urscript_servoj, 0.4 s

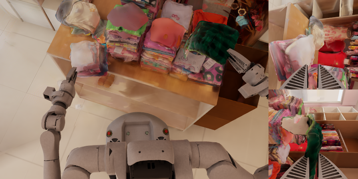R joints -112 -49 54 -94 -18 64 14, 447 -403 439, 82 57 -3, 3 2 100, 18. L joints 115 20 -32 -140 -129 11 37, 469 342 251, 90 -13 -42, 41 -6 91, 23. Camera -49 48 1365, 34 -1 -94, -4 -100 0
servoj([-1.9567, -0.8499, 0.9475, -1.6381, -0.3124, 1.1109, 0.2496]) # right
rq_move(217) # right
servoj([1.9987, 0.3556, -0.5544, -2.4402, -2.2492, 0.1962, 0.6484]) # left
rq_move(205) # left

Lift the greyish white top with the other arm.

rq_move(255) # right
servoj([1.9571, 0.3726, -0.5163, -2.4133, -2.2275, 0.1699, 0.6526]) # left
rq_move(216) # left
